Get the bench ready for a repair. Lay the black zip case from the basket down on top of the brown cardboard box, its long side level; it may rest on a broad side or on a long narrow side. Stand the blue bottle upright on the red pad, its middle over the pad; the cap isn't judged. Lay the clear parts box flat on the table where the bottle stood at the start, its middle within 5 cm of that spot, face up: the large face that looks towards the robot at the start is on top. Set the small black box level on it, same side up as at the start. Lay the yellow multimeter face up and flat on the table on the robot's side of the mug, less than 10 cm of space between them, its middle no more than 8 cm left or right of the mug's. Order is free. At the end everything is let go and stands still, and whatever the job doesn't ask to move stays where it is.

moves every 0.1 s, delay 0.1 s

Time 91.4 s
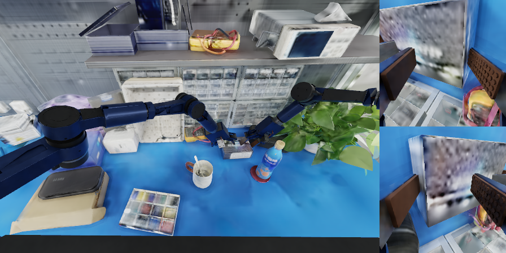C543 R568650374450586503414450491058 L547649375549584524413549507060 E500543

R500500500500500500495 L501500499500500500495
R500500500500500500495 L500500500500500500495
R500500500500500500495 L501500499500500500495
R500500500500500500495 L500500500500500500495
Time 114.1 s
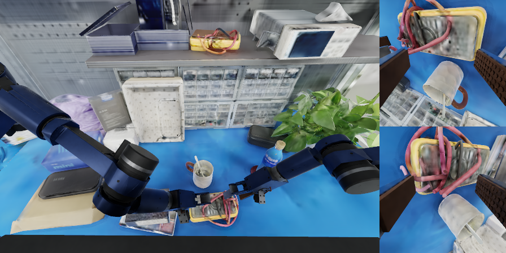C543 R537635307449586503415450483067 L507632302546584529412547504072 E500543

R505453508501500501506 L492442521498500503500
R504460508501501500507 L493451520498499502500
R503467506 L495461516499498502500
R502478504 L497475509
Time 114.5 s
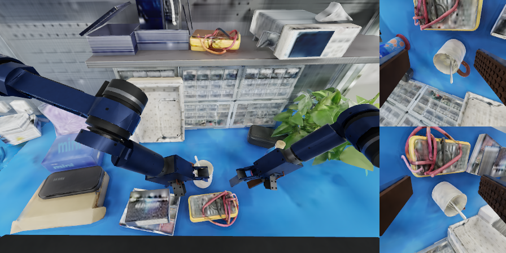C543 R539619308449586503415450483073 L504612309542587527410543503072 E500543

R501486504 L499484507500500501500
R500494502 L499493503
L500498501
hold
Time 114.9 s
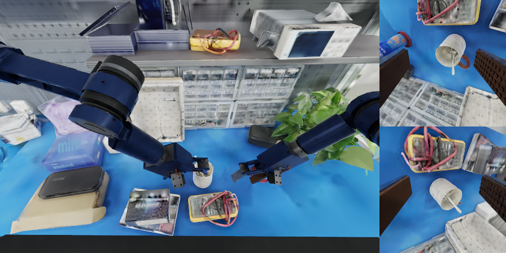C543 R539615309449586504415450483073 L504608311541587527409542503072 E500543

hold
hold
hold
hold
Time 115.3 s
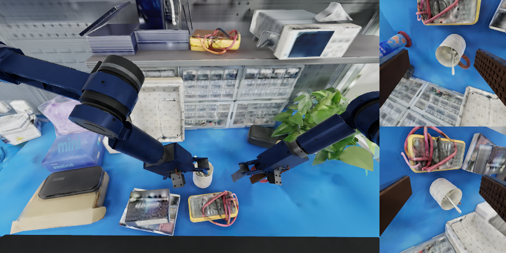C543 R539615309449586504415450483073 L504608311541587527409542503072 E500543

hold
hold
hold
hold
